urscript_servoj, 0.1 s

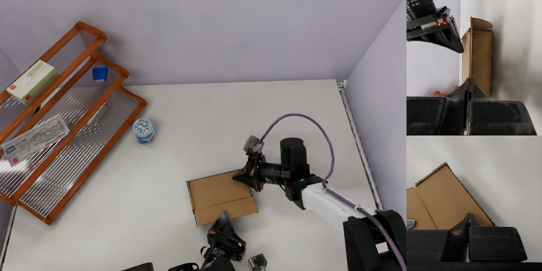R joints 11 102 49 11 -51 -22, 358 -108 70, 31 85 -41, 88 -42 -20, 0. L joints -74 116 41 58 -40 66, 243 -69 64, 82 -53 -24, -32 -6 -95, 1. Camera 58 13 918, 46 -3 -89, -4 -100 1
servoj([0.1964, 1.7791, 0.8485, 0.2004, -0.8877, -0.3819]) # right
rq_move(255) # right
servoj([-1.2936, 2.0327, 0.7112, 1.0087, -0.7003, 1.1539]) # left
rq_move(251) # left

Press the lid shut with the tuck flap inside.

servoj([0.1964, 1.7778, 0.8485, 0.1974, -0.8861, -0.3819]) # right
servoj([-1.2943, 2.0336, 0.7117, 1.0087, -0.7003, 1.1539]) # left
rq_move(207) # left
